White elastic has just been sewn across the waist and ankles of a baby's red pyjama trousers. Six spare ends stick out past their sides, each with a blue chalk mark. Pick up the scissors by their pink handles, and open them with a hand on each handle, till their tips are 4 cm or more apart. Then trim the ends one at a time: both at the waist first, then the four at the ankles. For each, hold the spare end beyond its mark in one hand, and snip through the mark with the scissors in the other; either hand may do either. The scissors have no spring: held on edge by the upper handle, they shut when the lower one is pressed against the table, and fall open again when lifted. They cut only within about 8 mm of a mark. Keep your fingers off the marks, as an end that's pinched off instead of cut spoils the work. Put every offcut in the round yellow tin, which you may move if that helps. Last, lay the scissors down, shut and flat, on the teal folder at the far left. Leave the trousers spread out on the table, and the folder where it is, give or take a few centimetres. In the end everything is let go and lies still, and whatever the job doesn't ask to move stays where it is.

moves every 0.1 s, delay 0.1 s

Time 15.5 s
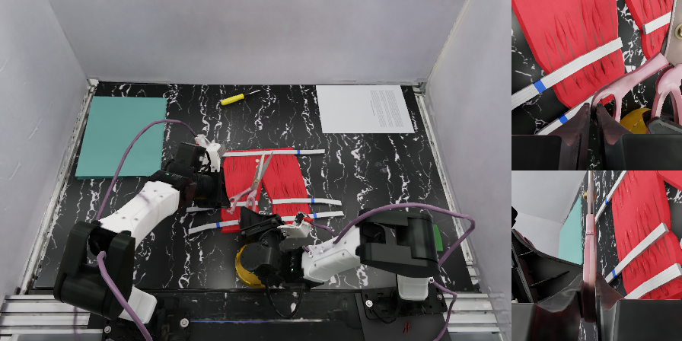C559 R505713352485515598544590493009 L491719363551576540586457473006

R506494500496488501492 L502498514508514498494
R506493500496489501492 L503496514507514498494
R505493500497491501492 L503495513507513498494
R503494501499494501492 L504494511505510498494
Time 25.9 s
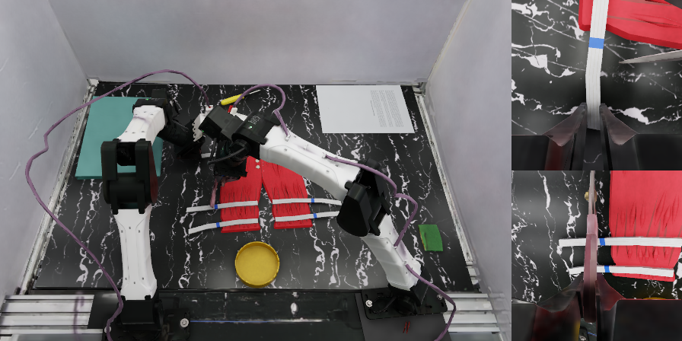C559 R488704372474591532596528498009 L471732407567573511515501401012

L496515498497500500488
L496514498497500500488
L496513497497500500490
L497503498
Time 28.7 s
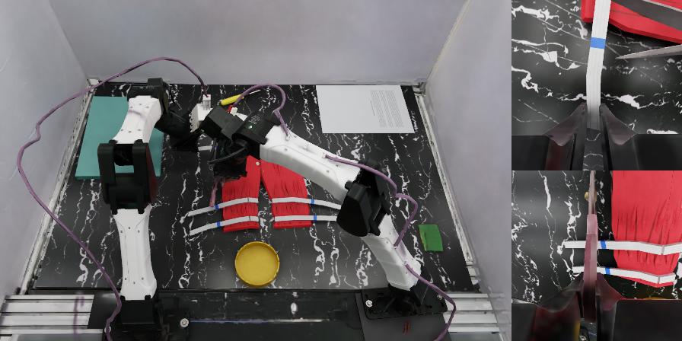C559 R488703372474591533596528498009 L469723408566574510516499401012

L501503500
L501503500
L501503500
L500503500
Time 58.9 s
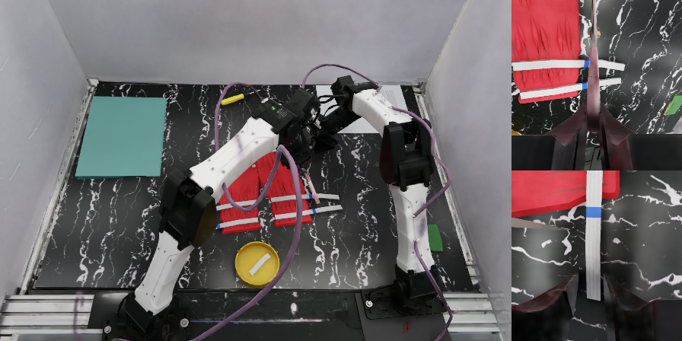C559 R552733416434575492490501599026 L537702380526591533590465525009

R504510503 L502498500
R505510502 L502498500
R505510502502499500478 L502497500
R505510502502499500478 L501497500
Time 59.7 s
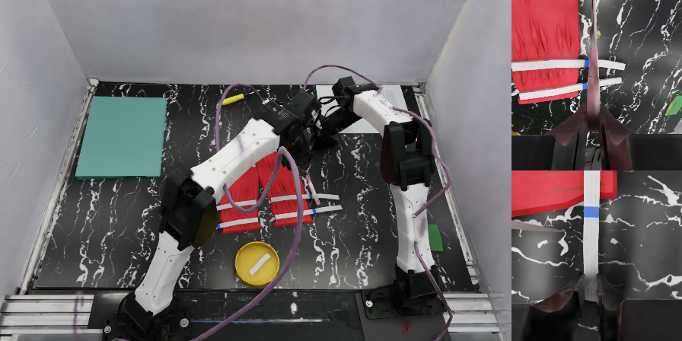C559 R552733417432573493490500599012 L538703380526591533590465524009

R504501499501500497490 L500495500
R504494499501500497490 L500495500
R504493499501500496490 L500495500
R504487498501500496490 L500496500
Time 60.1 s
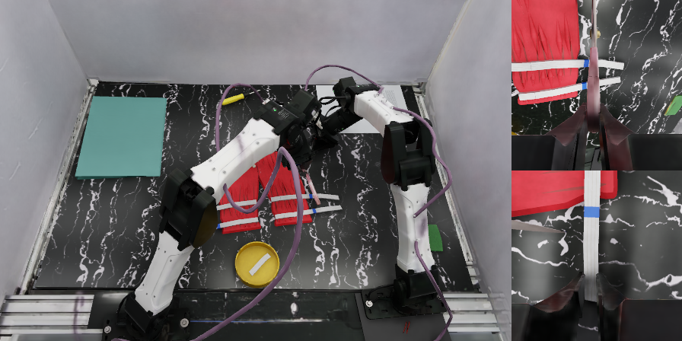C559 R552733417431572493490500599012 L538703380526590533590465524009

R504482498501500496490 L500496500
R503478499501500496490 L500496500
R503475500502500496490 L500496500
R502473501503500497490 L500496500
R501475501503499498490 L500497500
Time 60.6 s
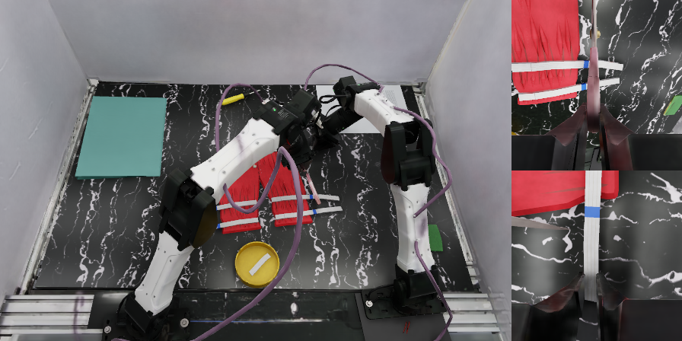C559 R553732416433574492490502599012 L538702380527590534590464525009

R500473502504499498490
R499470503504499499490
R499470503504499499490
R499472504505500499490
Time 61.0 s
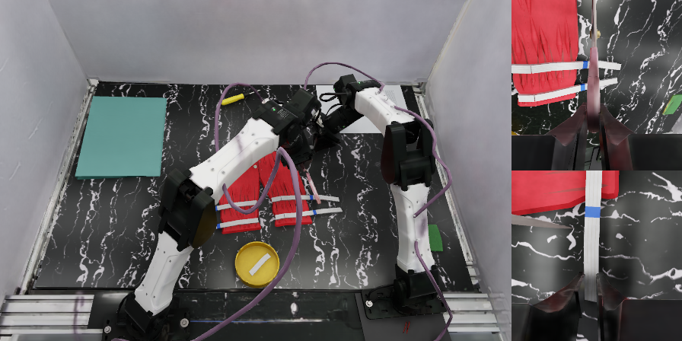C559 R553730416434574491490503599012 L538702380527590534590464524009

R499475503505499499490
R499478503505499499490
R499477504505500500490
R499477504505500500490
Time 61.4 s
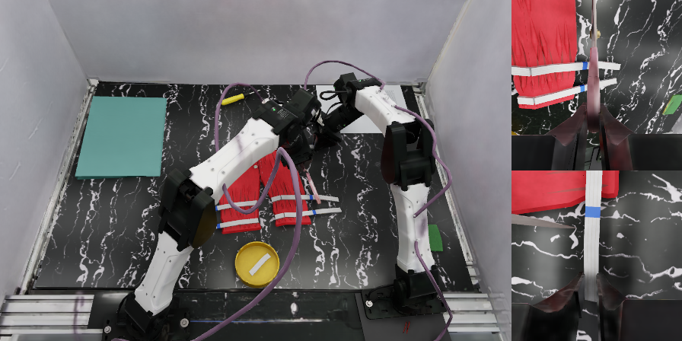C559 R553729415434574490490504599012 L538702380527590534590464524009

R498477504505499500490
R499478504505499500490
R499479505505500500490
R499484504505500500490
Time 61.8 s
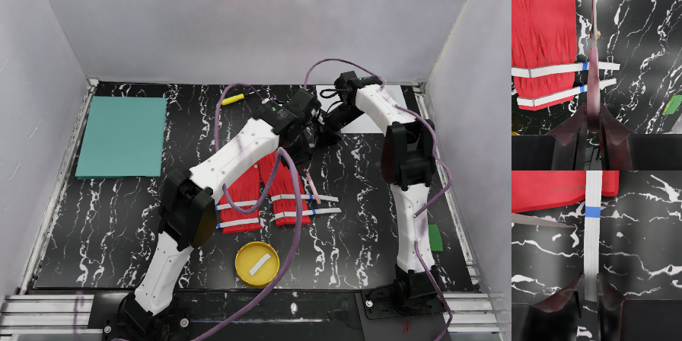C559 R553727416434575491490503599012 L538702380527590534590464524009

R499490503504500500490
R499497502
R499503501
R500506501
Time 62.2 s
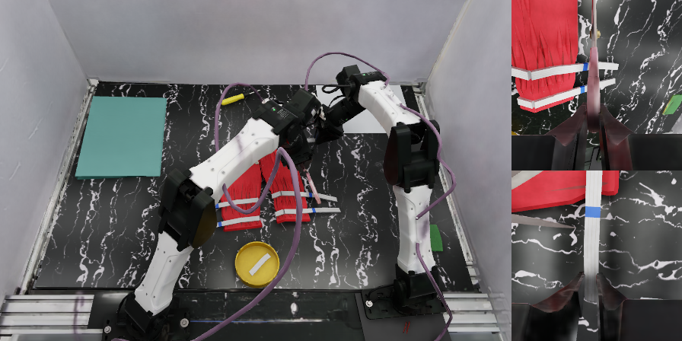C559 R553722416434575494490499599012 L538702380527590534590464524009

R500506501
R500506500
R500506500
R500506499
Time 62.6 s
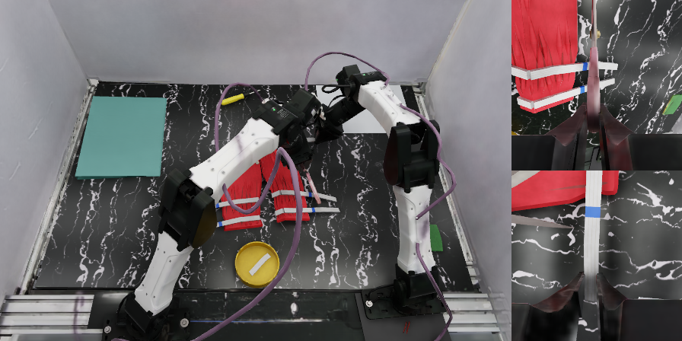C559 R553722417434575495490498599012 L538702380527590534590464524009

R500505498
R500505498
R500505498
R500504498
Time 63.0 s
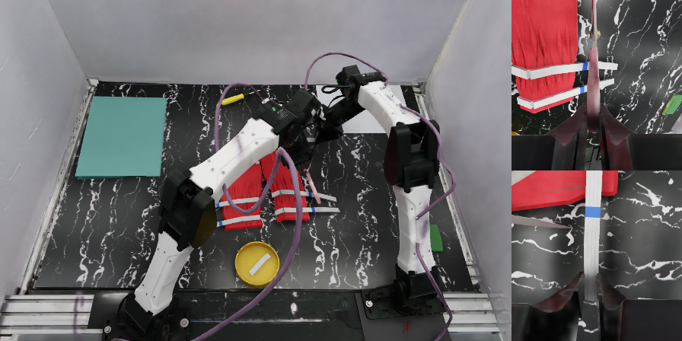C559 R553723417434575495490498599012 L538701380527590534590464524009

R500503498
R500503498
R500503499
R500502499
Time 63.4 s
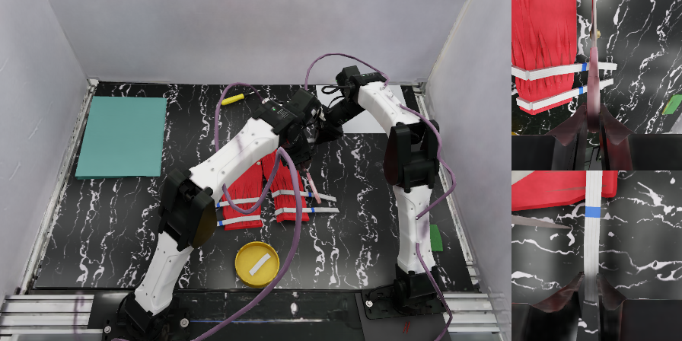C559 R553723417434575495490498599012 L538701380527590534590464524009

hold
hold
L498502506
L497503513500500501491
L498504523502499501491
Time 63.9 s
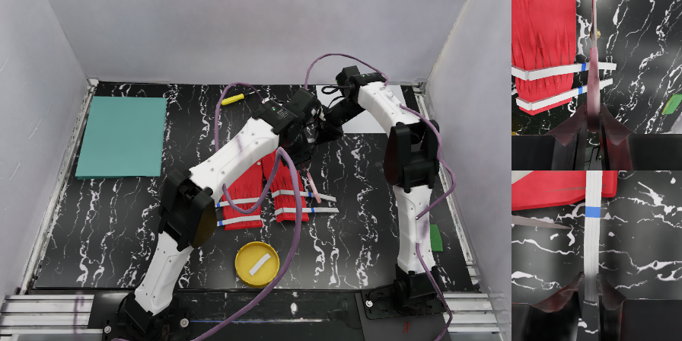C559 R553723417434575495490498599012 L538700380527590535590463524009

L499511530503498502491
L497522533506496504491
L497527533509494504491
L499525525514493505491
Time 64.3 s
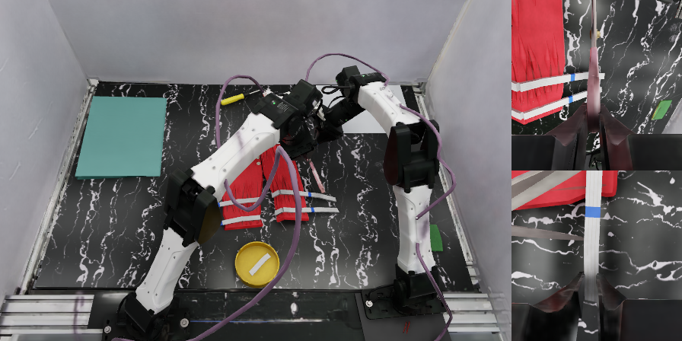C559 R553723417434575495490498599012 L540698386528588539589461524009

R500501499 L502526519517492505491
L503519511519492505491
L508506507521492502491
L509496506517494500491
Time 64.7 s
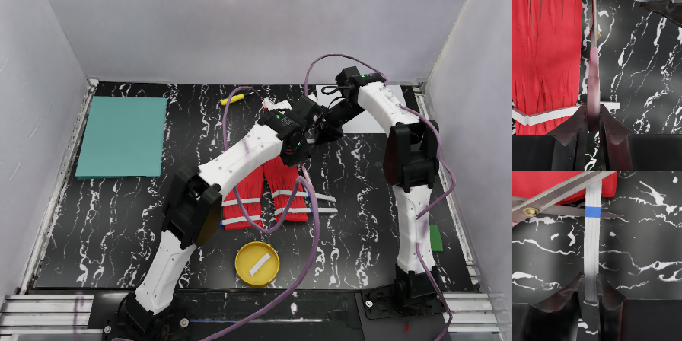C559 R553724416434575494490499599012 L538709389518585549591466526009

L506498508514494499491
L502503508511495500491
R499498501 L498508506509495501491
R499498501 L498507503508496501491
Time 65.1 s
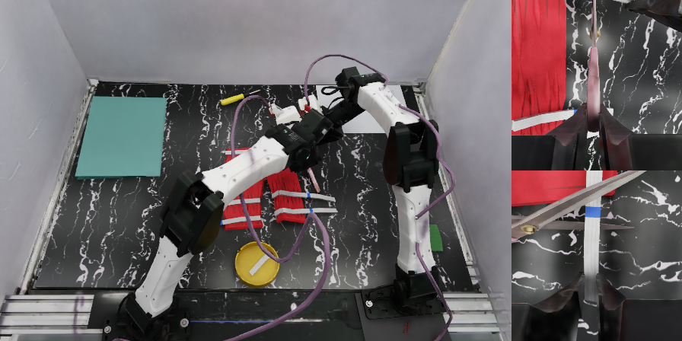C559 R553724416435575494490500599012 L541710389516579559590464524009

R500498501 L498504503507496501491
R500498501 L499504500506497501491
L500505499505497501491
L498506499505497502491
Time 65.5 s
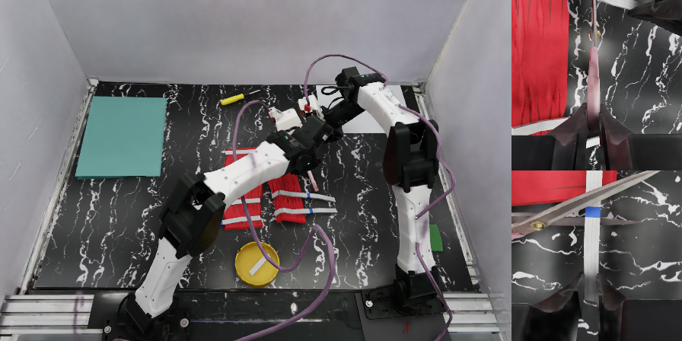C559 R553724416435575494490500599012 L541711388514577563590464524009

R500498501 L497505500504498502491
R499498501 L496503500503498501491
R500499501 L495502501502498501491
L495502501502498501491
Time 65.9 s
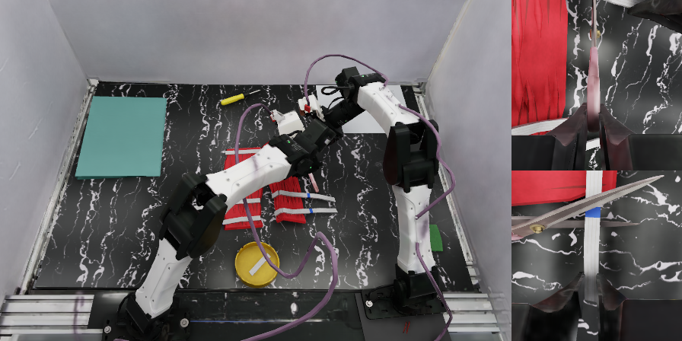C559 R553724416435575494490500599012 L542712388513576564590464523009

L495502501502498501491
L496502501
L497501501
hold
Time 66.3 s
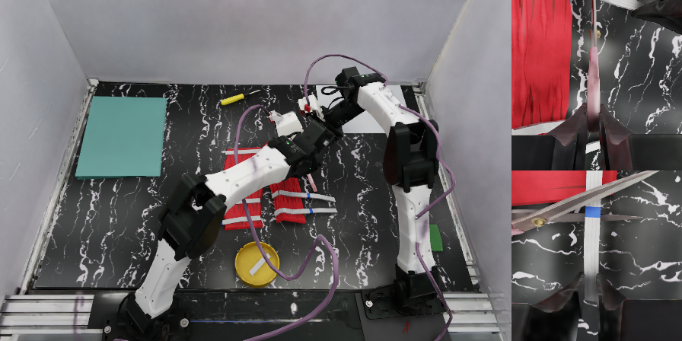C559 R553724416435575494490500599012 L540712388512575565590465524009

hold
hold
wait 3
L502500503505498500491
L504500506511495500491
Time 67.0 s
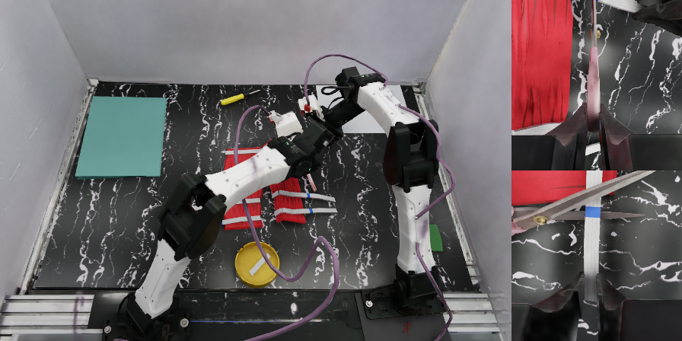C559 R553724416434575494490499599012 L540712388511574566590465524009

L506504505514493501491
L508506504516493501491
L508507503517492501491
L507508503517492501491
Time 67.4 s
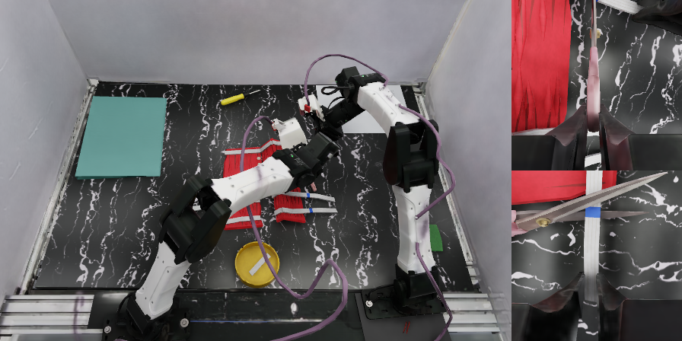C559 R553724416434575494490499599012 L542716387506566575590464524009

L504507503517492502491
L503508503517492502491
L501511502516492502491
L500513502516492503491
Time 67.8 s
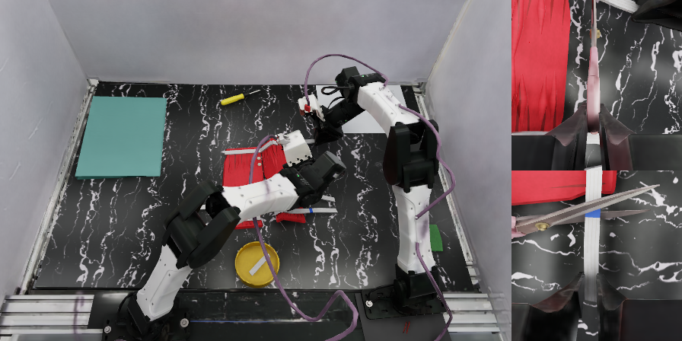C559 R553724417434575494490499599012 L543718386502556583590463523009

L499512502512494503491
L498515502508495503491
L497518502505496504491
L497522501503497505491
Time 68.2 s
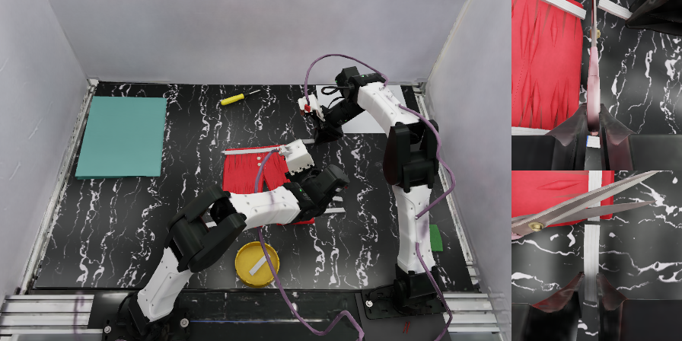C559 R553724417434575494490499599012 L544718385498545589588459523009

L496526499502498507491
L497528498501498507491
L497531497500499508491
L496532497499499508491
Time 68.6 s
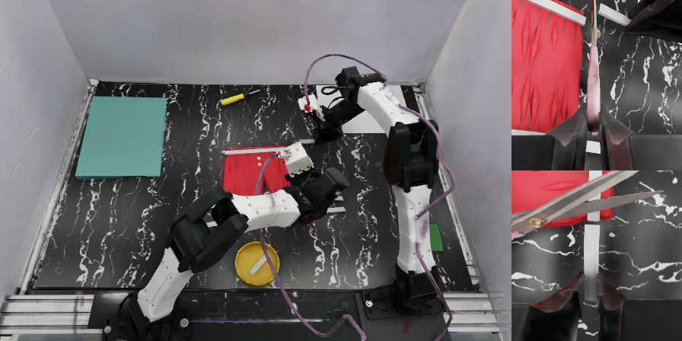C559 R553724417434575494490499599012 L544718385497542591588457523009

L495531498499500508491
L495528498498500508491
L495526499498500508491
L496524499498500508491
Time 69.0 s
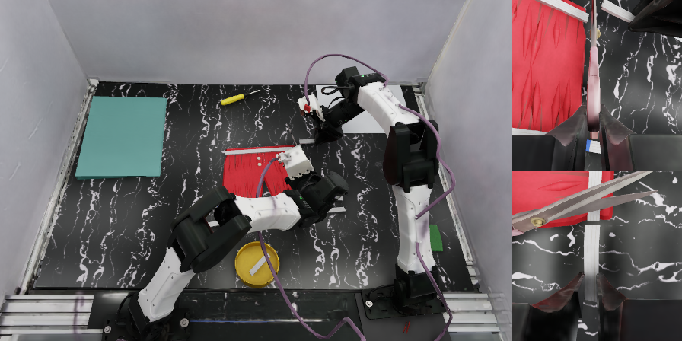C559 R553724417434575494490499599012 L544720384496541591588458523009

L496524499498500508491
L496524499498500508491
L496522499497500507491
L497514499498500505491
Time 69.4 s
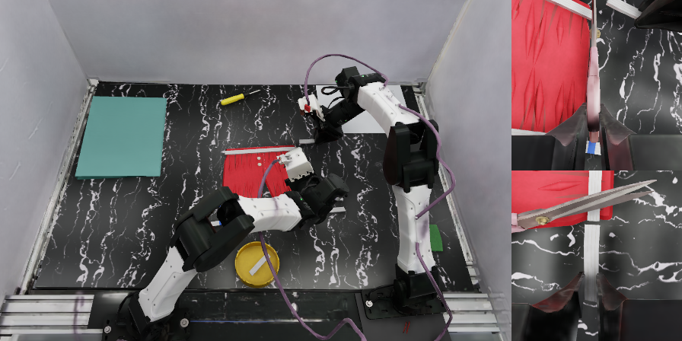C559 R553724417434575494490499599012 L543724384495542591589461523009

L498504499
L498504499499501503491
L499504499
R502496500 L501494500500500500491
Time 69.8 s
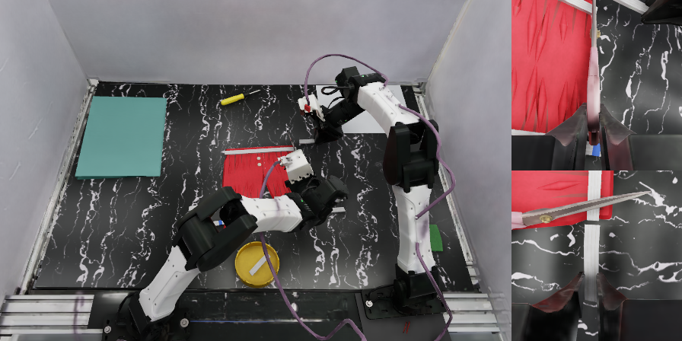C559 R553724417434575494490499599012 L543725384494541591590462523009

R504493500 L503484501501500497491
R503486498 L500470498497502495491
R501480498500499499490 L498456495493504493491
R499474499 L496443491488506491491
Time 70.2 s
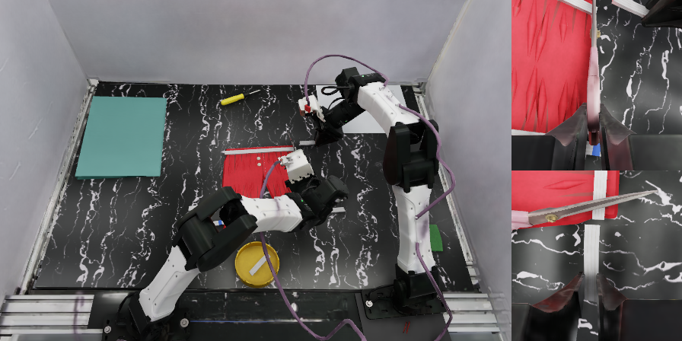C559 R553723415435575492490502599012 L543725384494543590590464523009

R499476500 L500444492491505489491
R494462501507502499490 L499431491488506485491
R489446502512505500490 L497425487484507484491
R472438494515506498490 L500426467478510485491
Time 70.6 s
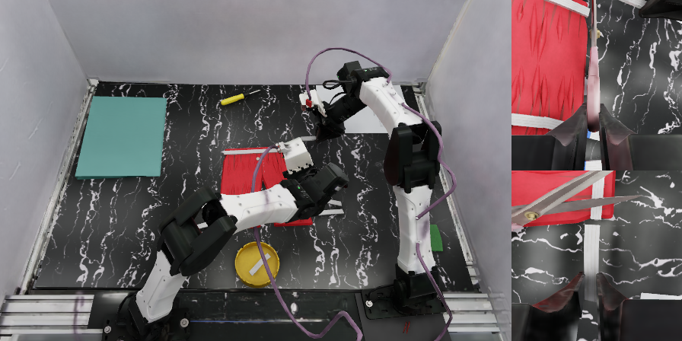C559 R553717415435575494490500600012 L542713380500553585591464522009

R457440485516506496490 L504425450477511485491
R464463489511505496490 L505445454482509487491
R468488489506506496490 L503468452483508492491
R476507491502508496490 L504485450483508495491
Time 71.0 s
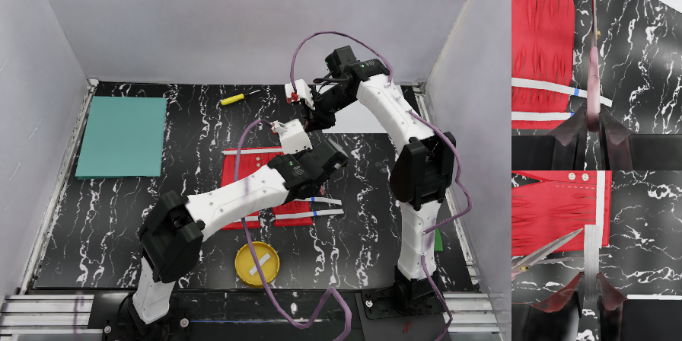C559 R538695407435575505490484598012 L542696371512567573589460522009

R480516487500510494490 L505490446482508496491
R482507492502508496490 L506483457487506493491
R477499488504506498490 L500477459489506494491
R480497484503507499490 L492474460490506495491
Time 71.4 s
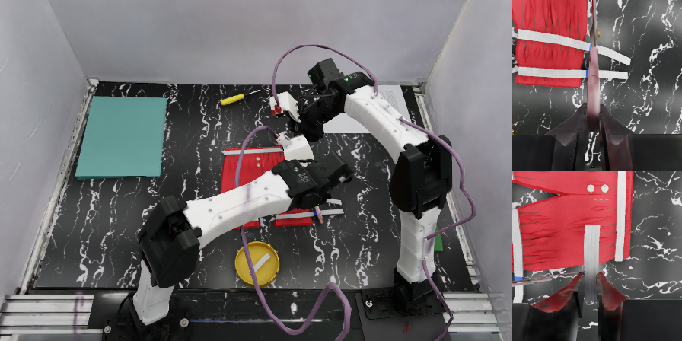C559 R533701399439579505493489599012 L542701357513579560593469520009

R482503477501508498490 L486474455490508497491
R487503485501507498490 L487476464492506497491
R485505483501507499490 L484484461491507498491
R486507482500508499490 L481492458490508500491
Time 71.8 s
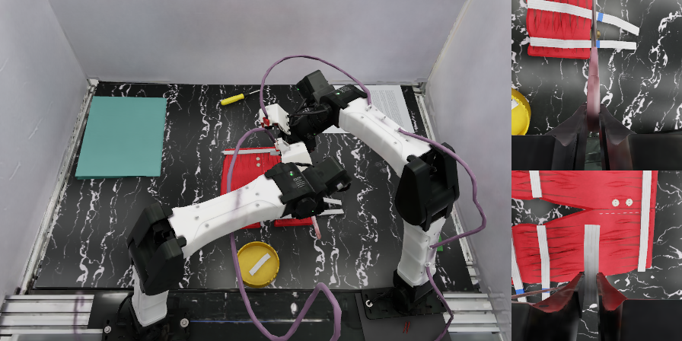C559 R529702390441581504496492600012 L539696349516582554594471516009

R487510474499509499490 L477497452489510502491
R488506483501508500490 L482493461491509501491
R486505482502508500490 L481488462491506498491
R487506482503509500490 L478486463490504497491
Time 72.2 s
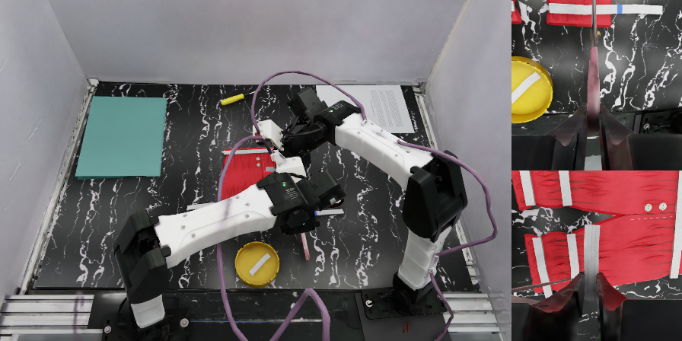C559 R526705379444583503500497600012 L534698338515587546597478511009

R488511475502510499490 L472488457489502497491
R489508482502509499490 L477488464490501497491
R488506482504509500490 L473486473494495496491
R488505482506509501490 L466485484496489497491
